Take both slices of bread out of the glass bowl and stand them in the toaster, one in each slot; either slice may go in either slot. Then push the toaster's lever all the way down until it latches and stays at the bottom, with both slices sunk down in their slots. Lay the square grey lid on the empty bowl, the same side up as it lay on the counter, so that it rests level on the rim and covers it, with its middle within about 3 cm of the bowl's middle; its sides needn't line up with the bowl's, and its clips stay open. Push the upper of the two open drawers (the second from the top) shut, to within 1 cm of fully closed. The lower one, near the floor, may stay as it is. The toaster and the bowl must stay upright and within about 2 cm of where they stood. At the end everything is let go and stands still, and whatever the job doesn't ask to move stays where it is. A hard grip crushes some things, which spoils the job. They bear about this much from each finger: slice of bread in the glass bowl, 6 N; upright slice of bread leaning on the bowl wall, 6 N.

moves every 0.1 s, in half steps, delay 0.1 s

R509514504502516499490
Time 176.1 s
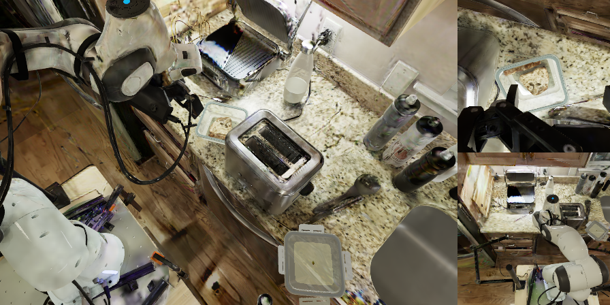C561 R469655367510598514418500557087e394554268

R519528509504532501490
R530542513506546500493
R537550515506552498500
R537556515506556498500
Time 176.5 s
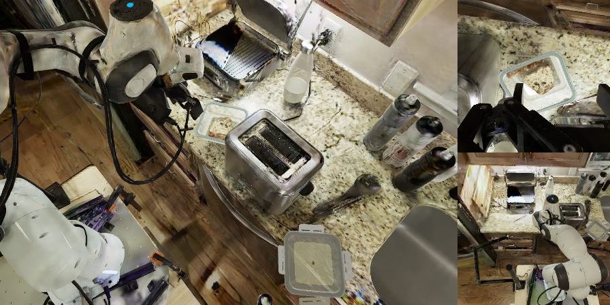C561 R473659369512598514431498573078e396553272

R537556515506556498500
R539556512508556498500
R540554510507556496500
R540552510505556497500
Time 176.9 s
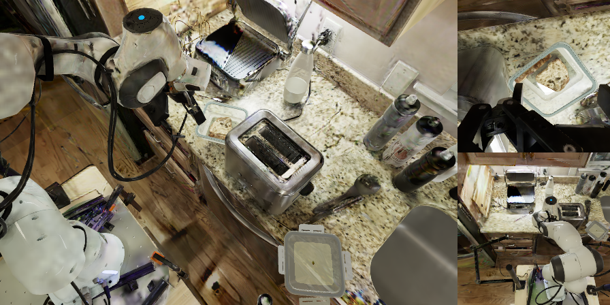C561 R477666372515598514451495587078e400553278

R540552510505556497500
R539550512505556497500
R541550514508556498500
R542548518508556498500
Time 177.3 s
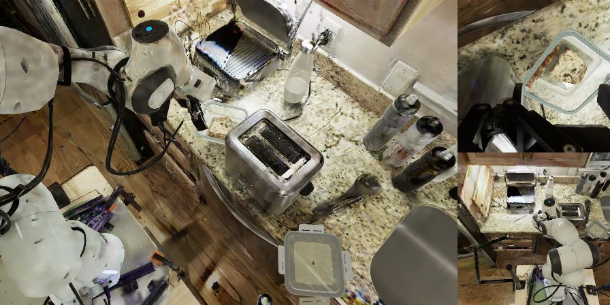C561 R481673373519597512477493597078e405553285

R542550518508556498500
R540546518506554498500
R536542517506548498500
R531536516506540498500
